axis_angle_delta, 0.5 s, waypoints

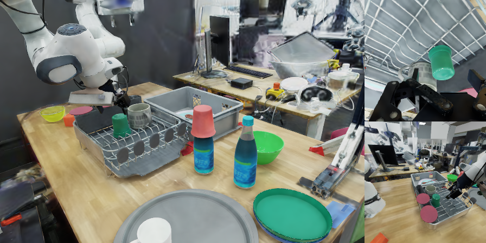R 502 312 177, 30 34 -89, -71 71 3, 88. Camera 236 -520 515, 51 75 -42, 81 -58 -6

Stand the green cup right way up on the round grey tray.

position: 1.0 3.4 0.0; rotation: 0.32 -0.66 0.68 4.8
